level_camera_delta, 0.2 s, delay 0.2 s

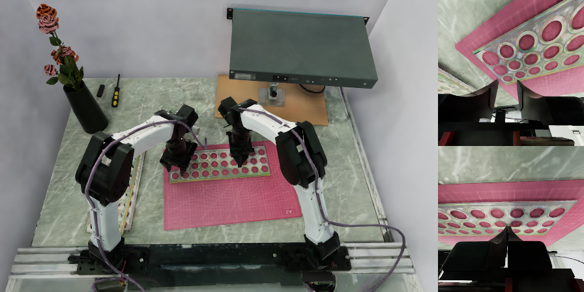R 88 932 499, 1 100 -1, 100 -1 9, 0. L -132 918 462, 2 100 7, 94 0 -35, 44. Camera 949, 1 85 52, 100 -1 0

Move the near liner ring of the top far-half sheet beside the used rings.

R500503498499500500500 L496519488491499504501
